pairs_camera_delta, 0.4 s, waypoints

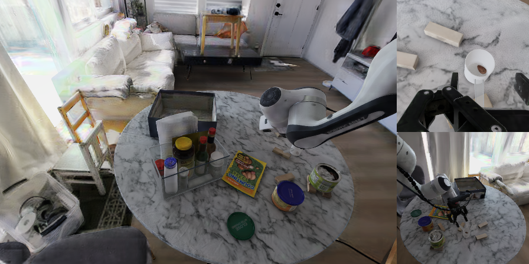R 412 40 818, 58 42 70, 43 57 -70, 72. Camera 604, 6 -78 -63

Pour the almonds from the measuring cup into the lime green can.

position x=-2 y=+1 z=+2 rotation rx=+0.7 ry=-0.3 rz=+0.0 grip=+1
